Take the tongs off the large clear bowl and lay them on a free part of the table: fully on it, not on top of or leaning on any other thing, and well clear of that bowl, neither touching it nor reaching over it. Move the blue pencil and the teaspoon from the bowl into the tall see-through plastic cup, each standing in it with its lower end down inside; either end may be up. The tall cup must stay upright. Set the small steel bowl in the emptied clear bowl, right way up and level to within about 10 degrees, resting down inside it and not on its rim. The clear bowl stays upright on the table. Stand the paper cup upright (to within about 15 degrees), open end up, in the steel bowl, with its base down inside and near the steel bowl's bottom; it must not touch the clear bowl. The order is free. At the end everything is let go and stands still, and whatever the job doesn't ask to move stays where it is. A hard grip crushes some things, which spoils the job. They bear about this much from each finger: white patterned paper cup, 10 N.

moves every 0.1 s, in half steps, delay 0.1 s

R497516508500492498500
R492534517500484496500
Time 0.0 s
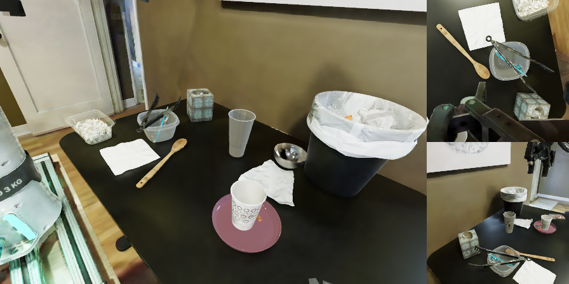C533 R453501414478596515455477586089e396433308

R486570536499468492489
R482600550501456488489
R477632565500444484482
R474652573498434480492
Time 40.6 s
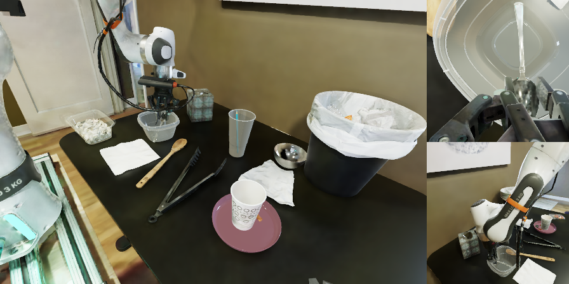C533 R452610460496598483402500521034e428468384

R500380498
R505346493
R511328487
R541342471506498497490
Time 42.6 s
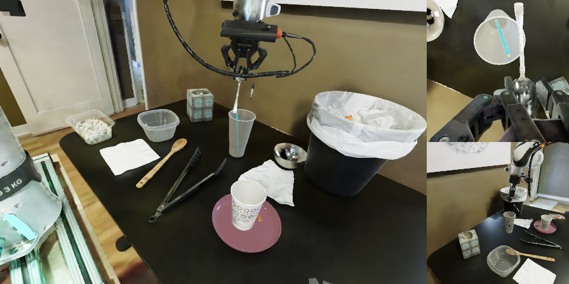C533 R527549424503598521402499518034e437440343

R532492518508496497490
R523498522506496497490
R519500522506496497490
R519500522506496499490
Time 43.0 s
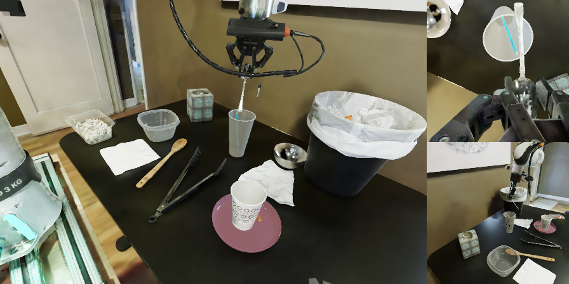C533 R530548423504597523402500518034e437440343

R519500522506496499490
R518502520
R516504512
R511504507
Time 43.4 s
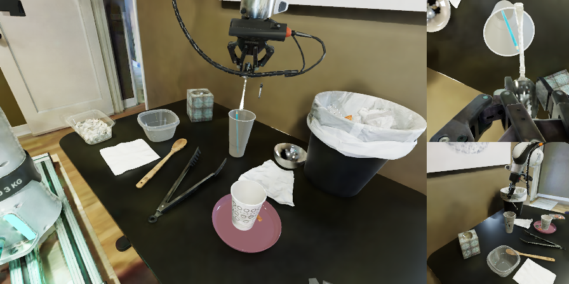C533 R531547425503597526401499516034e438441344

R506502503
hold
hold
R496498500
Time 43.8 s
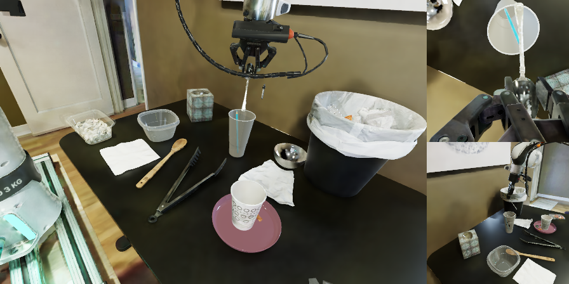C533 R533548426504597526401499516034e440442345

R496498498
R496498498
R498498496
R498498496
R498498496
R496498498
R496498498
R496498498
R496498498
R496498498
R496498498
R496500498
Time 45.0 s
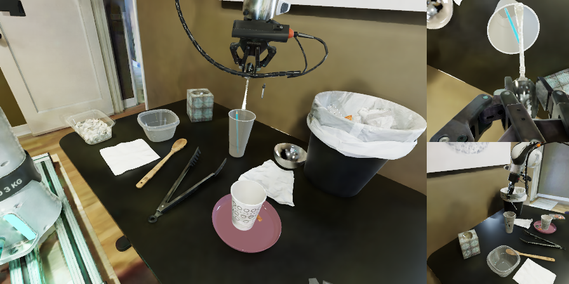C533 R533548426504596526401500516034e439442345

R496500498
R496502496
R498502498
hold
hold
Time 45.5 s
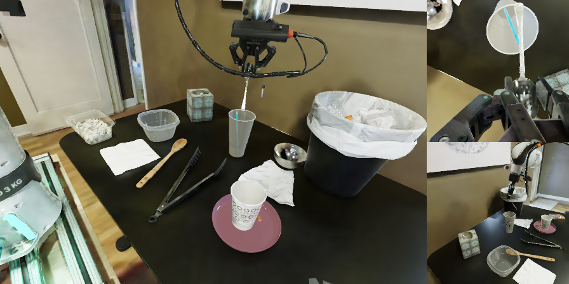C533 R532548426504597526401499516033e439441345

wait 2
R500508502506502497490
R501516506514502496490
R499532508530500495490
R499544508539498491490
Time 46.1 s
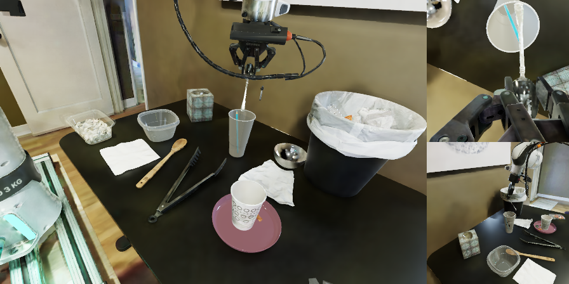C533 R532548427505596528402500518033e439441345

R502566502545496491490
R504582496545496489490
R505600491537496490490
R509614491529496491490
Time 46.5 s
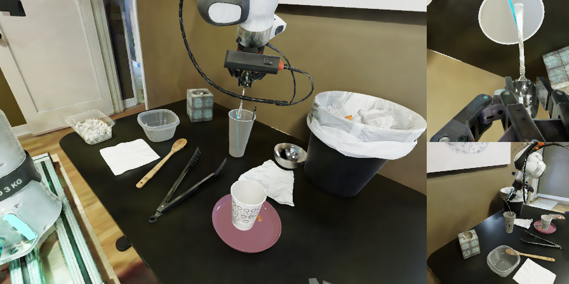C533 R531558428508585552402498519033e441442344

R512614497519496492490
R515608504513496492490
R517594510507494493490
R520580516506494495490
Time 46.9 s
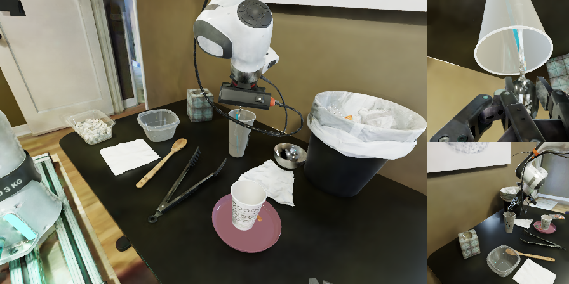C533 R529574425510579560402498519033e449446345

R525564521506496495490
R529554523506498495490
R529544523506498495490
R527536521504498496490
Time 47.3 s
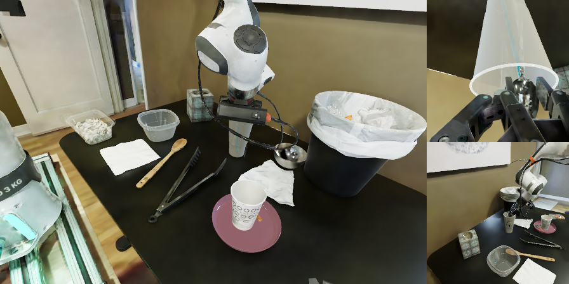C533 R529584425509579560402498518033e454451348

R526522519504498496490
R526512519504498496490
R524506519506498495490
R524504517506498495490
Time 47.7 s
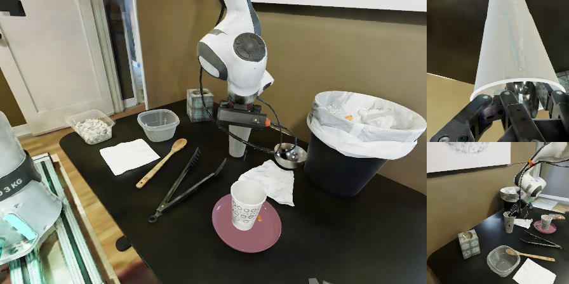C533 R529587425509579560402498518033e456453349

R522504518506498495490
R522504516504498496490
R520506514
R515506510
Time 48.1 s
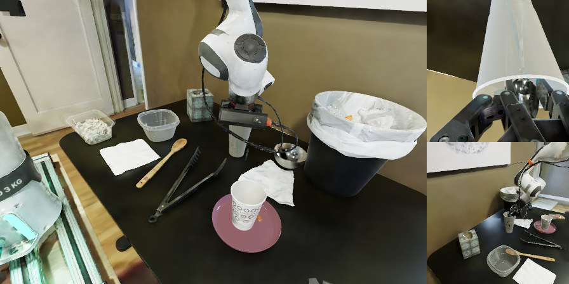C533 R531587426510578561401499517033e457454349

R509504505
R502502502
hold
R498496498
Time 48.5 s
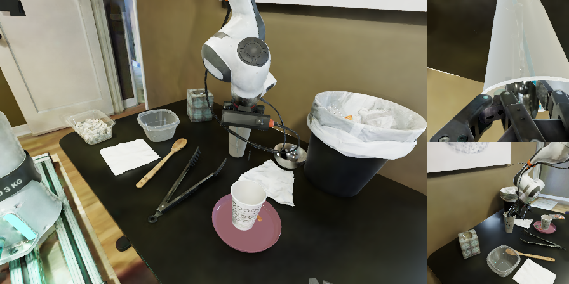C533 R532588427511578562401500517033e458455349

R496498498
R496498498
R496498498500500500514
R496498498500500500508
R496498498500500500508
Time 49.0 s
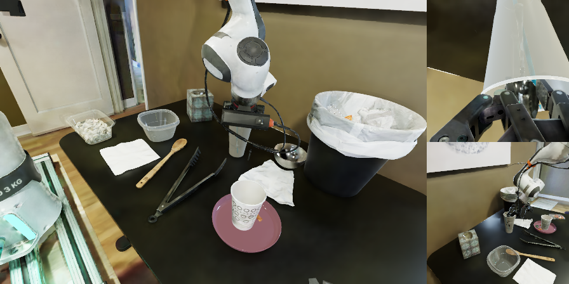C533 R532588428511578562401500517033e458455349

R498498498
R498478498
R498456498
R502424496
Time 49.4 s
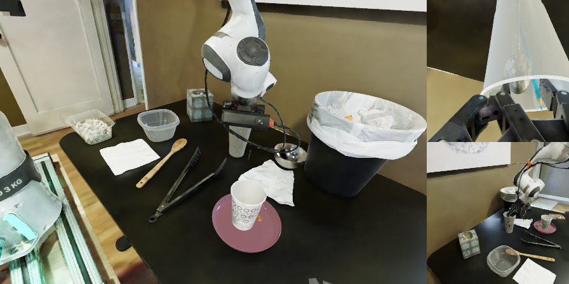C533 R533587428511577562401500517041e458455349

R501400492
R521410473492502503500
R539428457486506502500
R573468435480510502493
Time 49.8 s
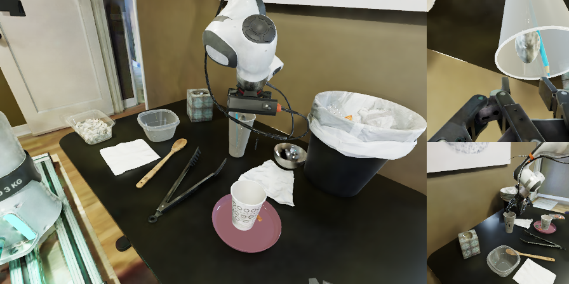C533 R537575428514578561402503518041e454451347

R598502424474514501493
R603548420470516499494
R602582424468518500500
R576610441470518497491
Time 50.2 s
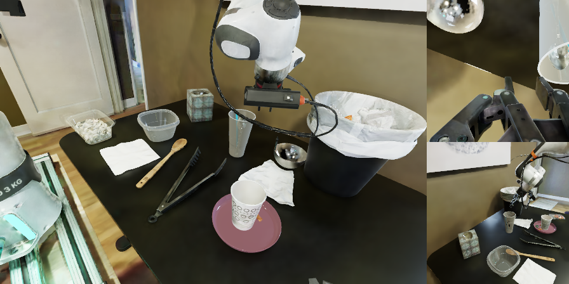C533 R551573415519584551403508523034e455451346

R553622456471516497491
R533606474478512499493
R522584483484510498500
R519548492490506499500
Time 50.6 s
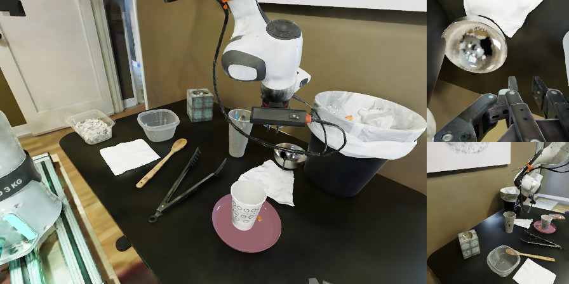C533 R557588407523589539405512529025e461458351

R518524496494504499500
R514508500
R512504501
R510504501
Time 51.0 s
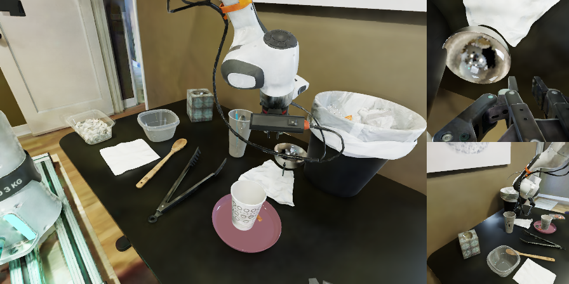C533 R558592407524590537406513530025e462461353

R508506499
R506508499
R502508502
R500506502
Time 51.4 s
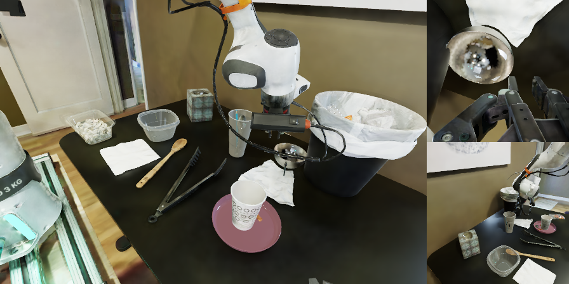C533 R559592406525590535406514531025e462461353

hold
hold
hold
hold
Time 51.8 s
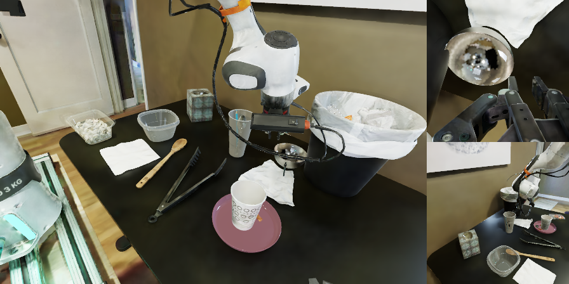C533 R559593407525590535406514531025e463462354

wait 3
R503514506
R507530511
R514556518
R521578528
R526586531
R530584533
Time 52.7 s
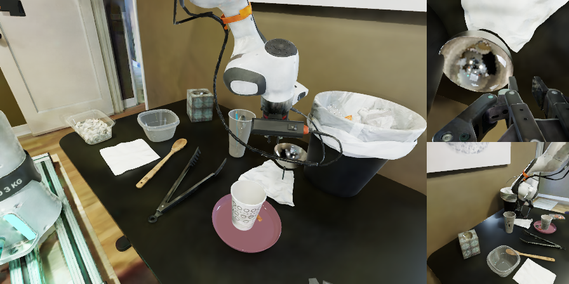C533 R560599408523591534406513530025e465467356

R531572529
R531560525
R529542521
R524532517
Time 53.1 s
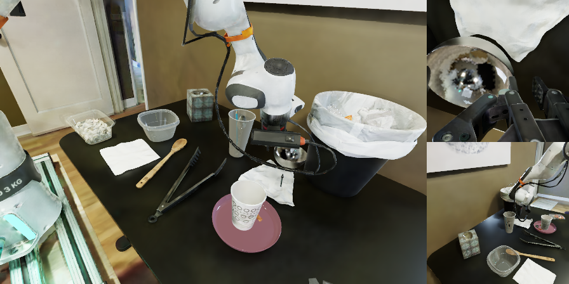C533 R562610412523591534405513530025e470475359

R519518512
R515510508
R511504505
R508502503
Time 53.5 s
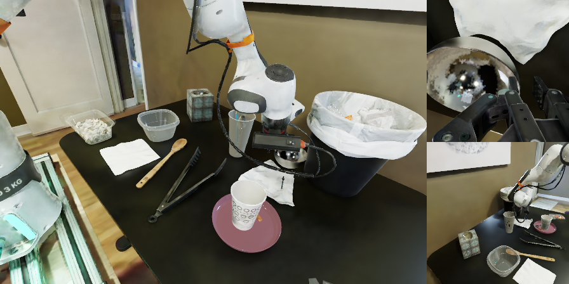C533 R564613414523591534405513530025e471479360

R506502501
R506502501
R504502500
hold
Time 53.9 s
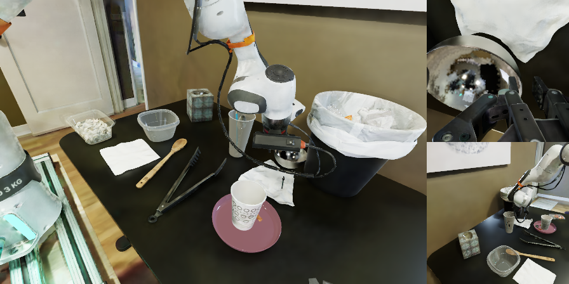C533 R565613414524591535406513531025e472480360

hold
hold
hold
hold
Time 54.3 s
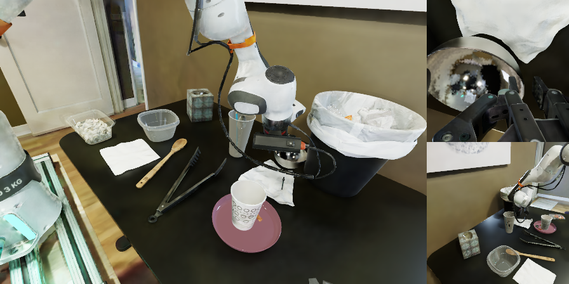C533 R565613414525590535406513531025e472480359

hold
hold
R500500500500500500475
R500500500500500500475
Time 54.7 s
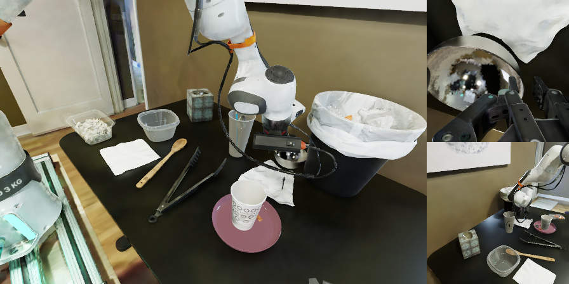C533 R565613414525590535406514530024e472480359

R500500500500500500477
R500500500500500500487
hold
hold
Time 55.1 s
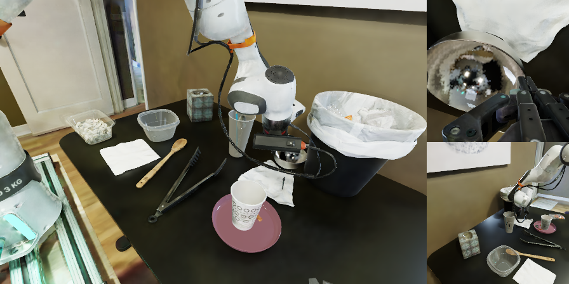C533 R565613414525590535406514530005e472480359

R489484489
R480468480
R457438459
R434408437
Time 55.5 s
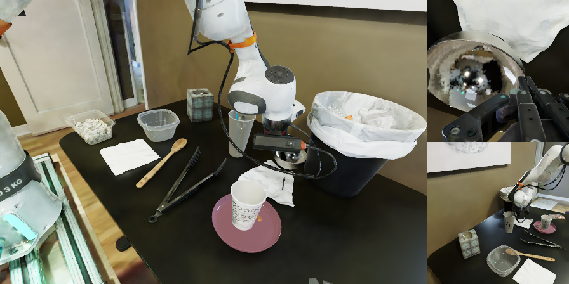C533 R565613413525590535406514531004e472478358

R394404420498486502496
R358408408498470504496
R327428397497454506496
R308446391497446506496
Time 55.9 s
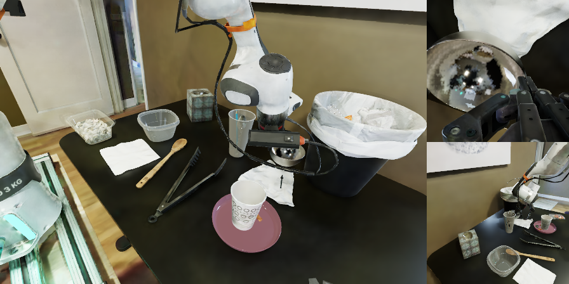C533 R555604405523590537404515524004e468467351

R296456393497440506496
R291460399497436508496
R287458420497432506496
R284454438499430506496
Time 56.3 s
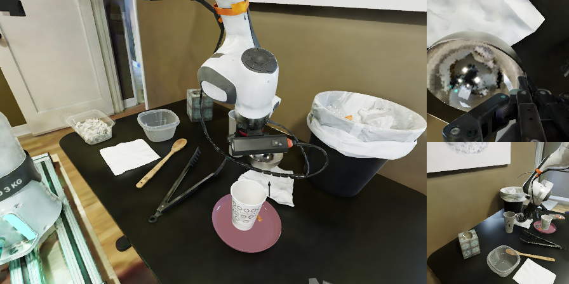C533 R531601391510591539401513495004e461454340

R284448477499426506496
R285444505497424506496
R299442539496424504496
R312442564494426505496
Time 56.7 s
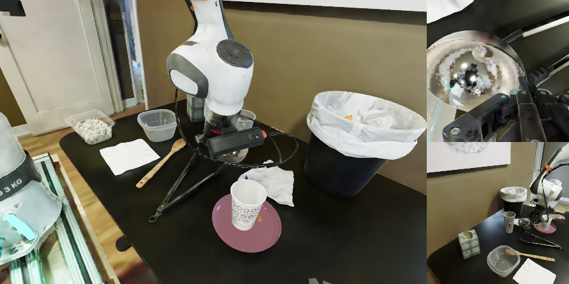C533 R507598389495591540407510465004e452445336

R329444588494430503496
R344446600494434503496
R355450607494440503496
R361454607493442505496
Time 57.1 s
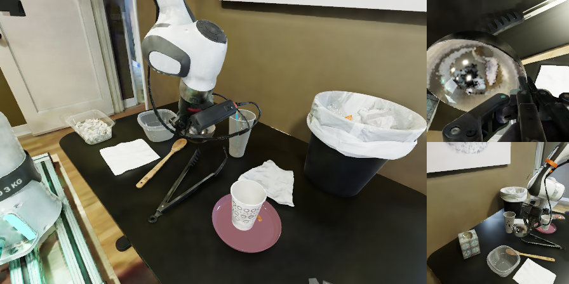C533 R479591406478591534430510430004e440440339

R369456608493444505496
R378456611493446505496
R395462599493452505496
R409470587493458505496
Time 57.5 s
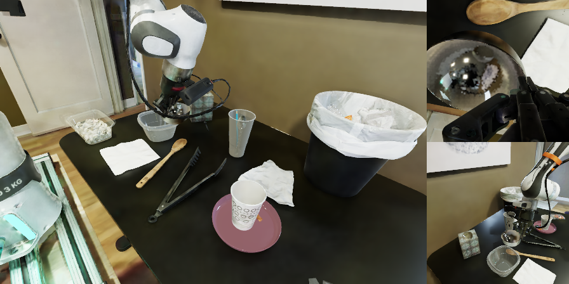C533 R459585424468592525454508411004e435440344

R433482562493468505496
R453490544493478505496
R474496521492488503496
R489500505492494503496
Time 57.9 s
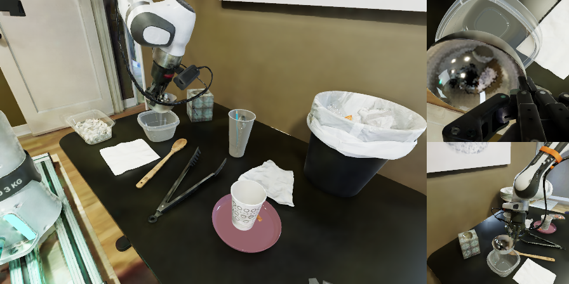C533 R449582436464591519470508405004e434441347

R495500494492498503496
R497498490492500503496
R497498488492500501496
R496496486492500501496
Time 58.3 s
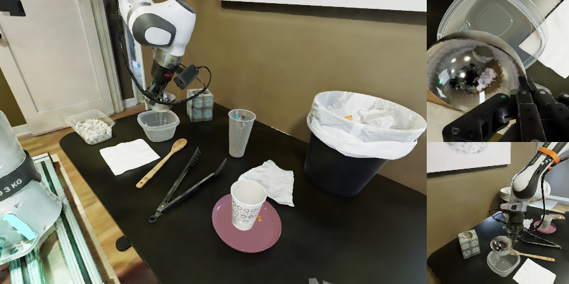C533 R448582437463591519472508404004e436442348

R499496488492500501496
R501496492
R503496494
R502498496
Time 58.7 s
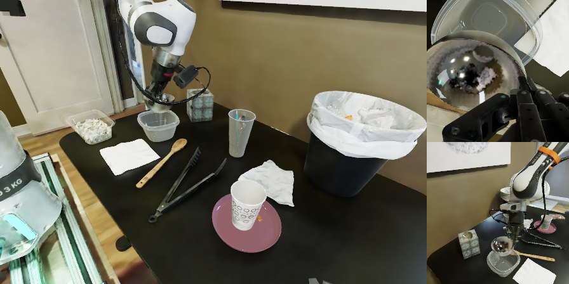C533 R448582436462591515472505404004e436442348

hold
hold
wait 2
R496514500502496498496
R492530503502492496496
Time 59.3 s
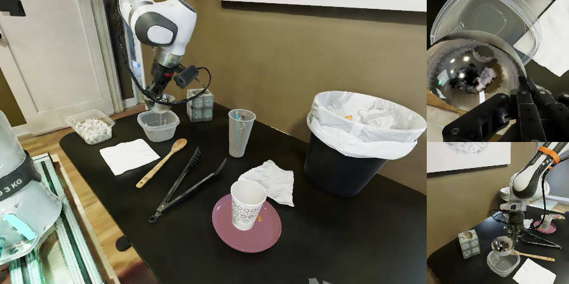C533 R448582436462591515472504404004e436442349

R491560505501490494496
R491588507503488494496
R495608507504492496496
R496616504504496500496
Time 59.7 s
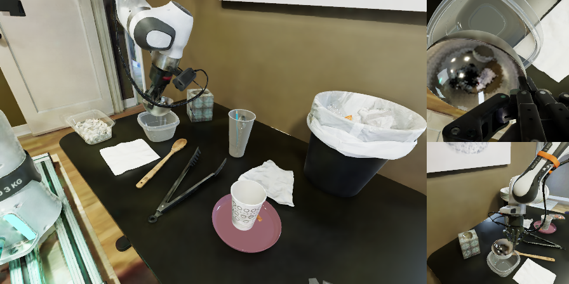C533 R446586436464592513476504403004e437443350

R503610506
R505600507
R508584513506496499496
R506572517506496497496
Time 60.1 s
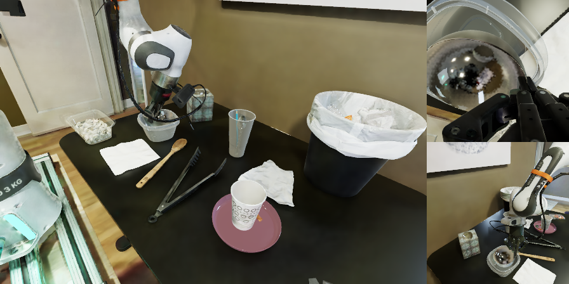C533 R445601435463592512476504403004e445450357

R504556518506496497496
R504546516506498497496
R504532514
R503524512
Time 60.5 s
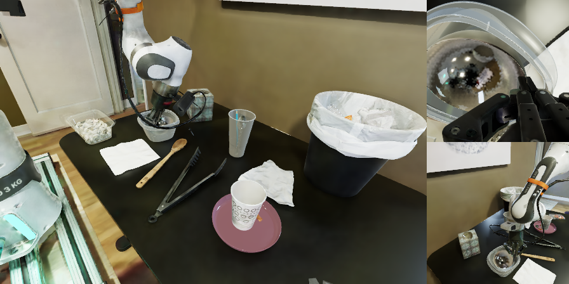C533 R446608435463592512477504403004e449455361

R505518509
R505514509
R505514509
R503514510
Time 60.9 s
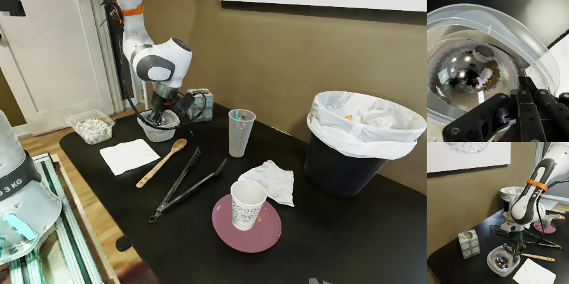C533 R446608436464592513476504403004e449456361

R501514508
R498512504
R498506504
hold
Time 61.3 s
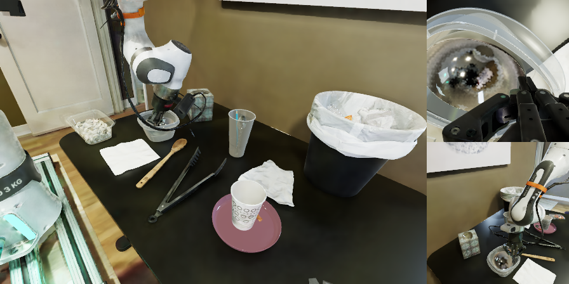C533 R446610436464592514478506403004e450457362

hold
hold
hold
R498498498500500502514
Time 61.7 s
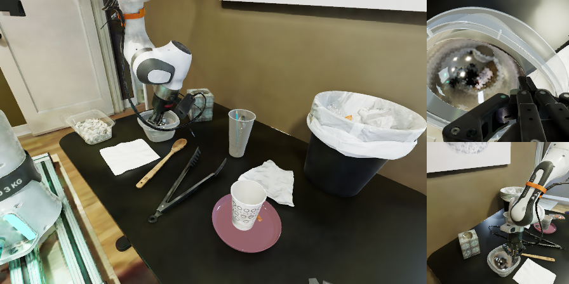C533 R446610437465592514478506403004e450457362

R498498498500500502508
R498498498500500502507
hold
R498480500
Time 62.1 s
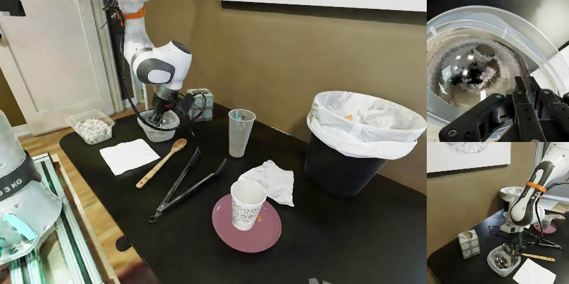C533 R446610437465592514478507403012e450457362

R500462502
R501426506
R503394506
R511384495496504498500
